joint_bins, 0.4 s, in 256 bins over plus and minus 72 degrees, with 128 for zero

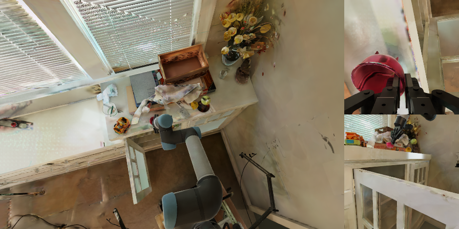R joints -198 -51 90 -142 -73 101, 751 -26 446, 30 20 -93, -87 47 -17, 5. Camera 423 4 1649, 26 -14 -96, -49 -87 -1

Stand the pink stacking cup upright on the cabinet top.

128 130 125 133 127 127 0
